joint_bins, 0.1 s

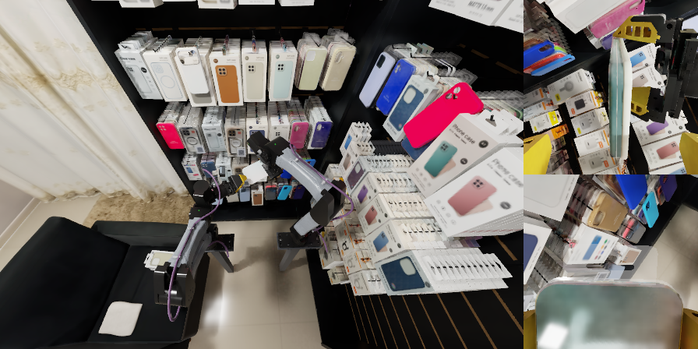R joints 40 80 86 -75 26 96, 271 -74 564, 53 -12 -84, -76 -51 -41, 80. L joints -8 28 12 20 52 -69, 197 52 546, 51 -86 3, -36 -18 92, 80. Camera -256 -7 1181, 61 -3 -80, -4 -100 2

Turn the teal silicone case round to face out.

128 128 128 128 128 128 192 120 137 130 132 122 129 217
